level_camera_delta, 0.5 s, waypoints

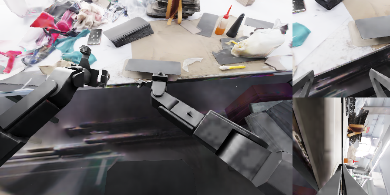R 72 499 431, 16 20 97, -1 -98 20, 2. L -213 436 371, 19 70 68, 96 0 -26, 99. Base. Camera 553, 0 86 50, 100 0 0

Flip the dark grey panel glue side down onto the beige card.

R494513504496499500498 L500500500500500500501 B500500500
